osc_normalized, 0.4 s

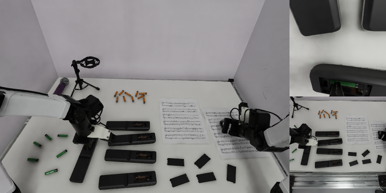R 378 -401 32, 81 5 -58, 5 99 16, 94. L 276 231 32, 21 0 -98, -97 10 -21, 0. Camera -176 7 670, 76 0 -65, 1 -100 2

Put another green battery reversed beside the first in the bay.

[0.000, 0.000, 0.000, 0.000, 0.000, 0.000, -1.00, 0.058, -0.035, 0.290, -0.100, -0.144, 0.004, 1.00]
